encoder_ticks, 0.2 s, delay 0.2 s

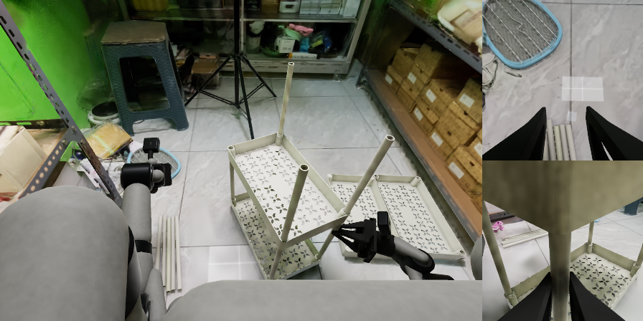R joints 25 41 4 -87 32 -35 -77, 382 -204 226, 36 93 -8, 93 -36 0, 14. L joints 7 10 13 -108 0 58 -12, 571 317 239, 67 5 -74, 8 -100 0, 36. Torso joints 99. Base. Camera 64 62 827, 70 -1 -72, 0 -100 1
2328,2513,2091,1063,2413,1653,1167,14,2128,2163,2195,815,2053,2702,1910,36,99,0,0,2048

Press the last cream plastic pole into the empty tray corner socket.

2327,2510,2091,1067,2411,1652,1168,0,2132,2179,2208,848,2053,2744,1902,36,99,0,0,2048
